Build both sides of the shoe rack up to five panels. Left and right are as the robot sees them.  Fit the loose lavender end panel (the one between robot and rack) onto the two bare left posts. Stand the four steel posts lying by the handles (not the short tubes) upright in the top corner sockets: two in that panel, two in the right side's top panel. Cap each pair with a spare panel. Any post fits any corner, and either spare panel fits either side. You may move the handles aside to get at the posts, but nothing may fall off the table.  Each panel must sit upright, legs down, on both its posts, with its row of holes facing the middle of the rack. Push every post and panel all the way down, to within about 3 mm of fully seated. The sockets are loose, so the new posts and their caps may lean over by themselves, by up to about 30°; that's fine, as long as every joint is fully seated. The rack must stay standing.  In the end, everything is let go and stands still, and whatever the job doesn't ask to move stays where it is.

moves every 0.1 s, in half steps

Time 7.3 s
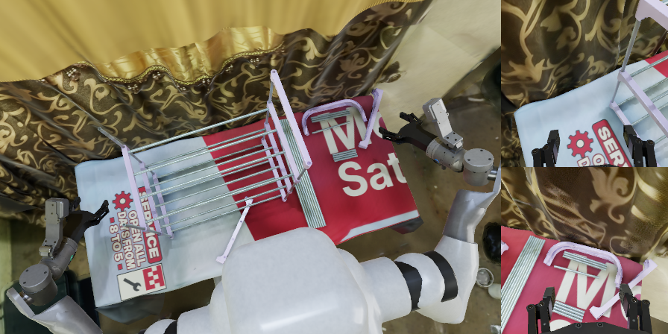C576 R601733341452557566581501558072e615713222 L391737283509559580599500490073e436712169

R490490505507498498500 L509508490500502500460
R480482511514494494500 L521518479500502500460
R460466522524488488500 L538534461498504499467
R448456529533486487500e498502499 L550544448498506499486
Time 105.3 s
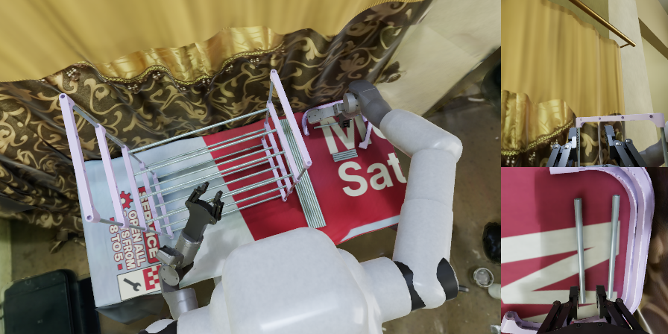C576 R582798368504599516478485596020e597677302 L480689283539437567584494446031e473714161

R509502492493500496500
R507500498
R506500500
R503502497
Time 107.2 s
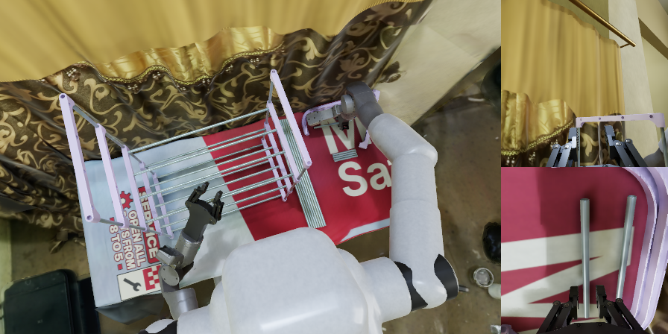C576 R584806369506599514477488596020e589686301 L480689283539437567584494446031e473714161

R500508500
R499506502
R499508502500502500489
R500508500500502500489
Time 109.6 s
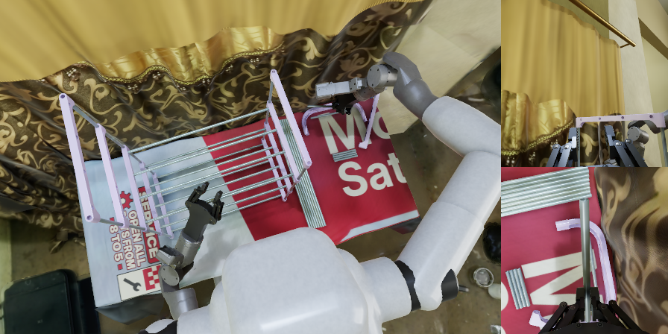C576 R567759365468594510490486598006e617658295 L480689283539437567584494446031e473714161

R433372493498506545494
R436374492498506543494
R436374490498506543494
R435374488498506543494
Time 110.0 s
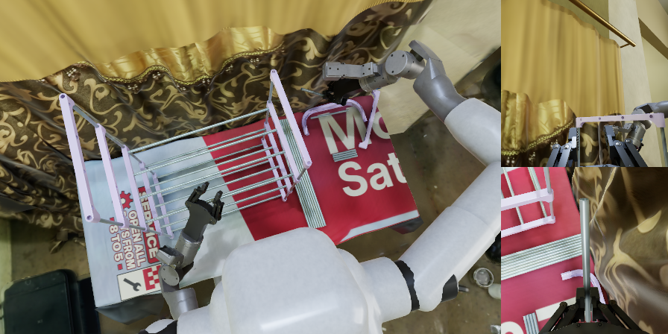C576 R553734363440580510499487599006e625654288 L480689283539437567584494446031e473714161

R437376488498506543494
R437376486498504543494
R439376487497502541494
R438376484497500539494
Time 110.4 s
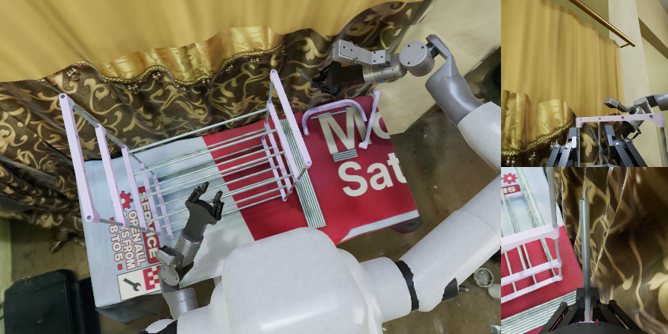C576 R540709360419558510506490599006e629653284 L480689283539437567584494446031e473714161

R438376484497500539494
R438378482498500537494
R438378482498500537494
R442386483496498534494
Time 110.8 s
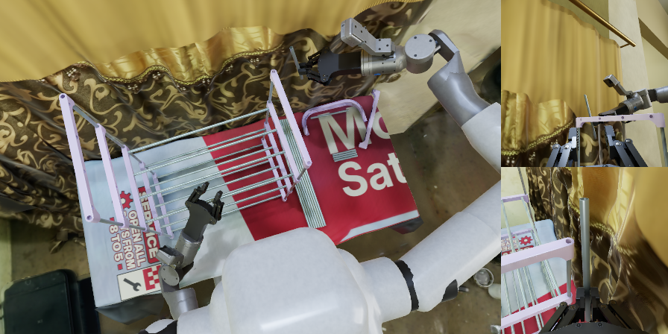C576 R527684356407535509507495600006e630652282 L480689283539437567584494446031e473714161

R446394485498498530494
R450410486499498527494
R452422484497498524494
R460444487498498520494
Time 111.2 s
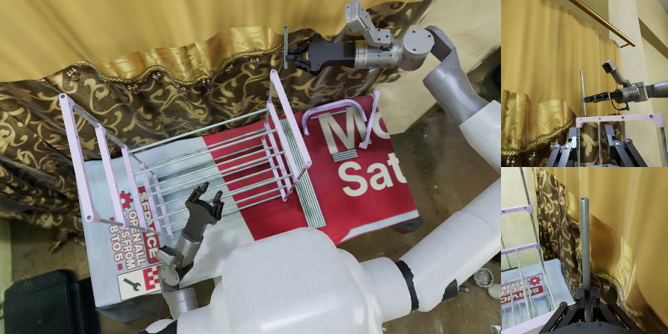C576 R518667353402517507507498600006e629652283 L480689283539437567584494446031e473714161

R463462485499498518494
R476492491499498512494
R485516494498498508494
R494516500
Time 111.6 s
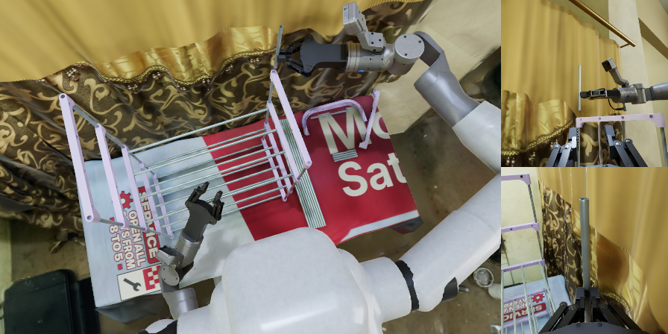C576 R514665352401509506506499600006e628653284 L480689283539437567584494446031e473714161

R498510501
hold
hold
R499506502e499502502
R498518506e496504505
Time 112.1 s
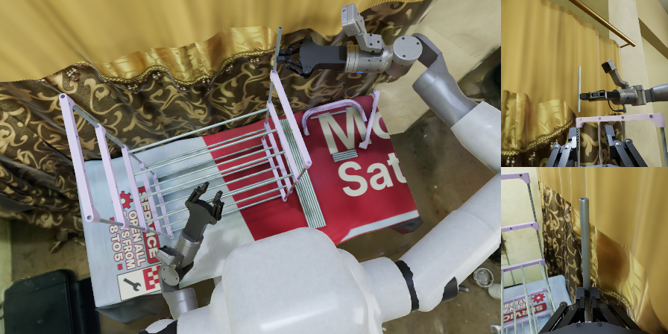C576 R513666352401508506506500600006e628653285 L480689283539437567584494446031e473714161

R496522505e495504505
R498516501e497502503
R500506500
hold
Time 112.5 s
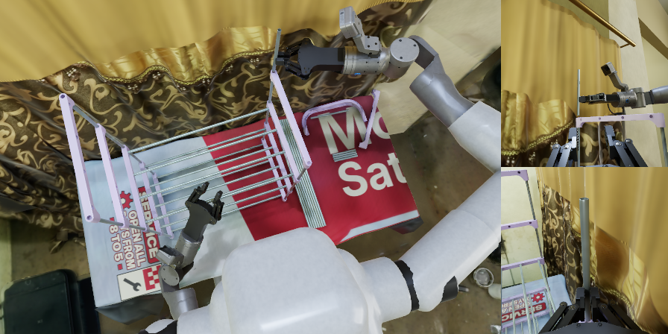C576 R513668352401508506506500600006e628654285 L480689283539437567584494446031e473714161

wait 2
R500504500
R500506500
R500510500
R500516500
R500516500
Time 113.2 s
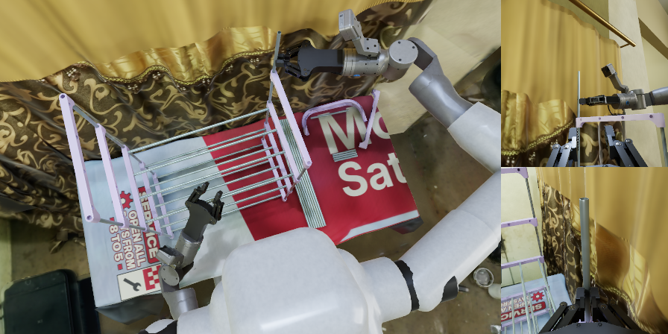C576 R513670352401508506506500600006e628654285 L480689283539437567584494446031e473714161

R500514500
R499510502
R499514502
R499514502
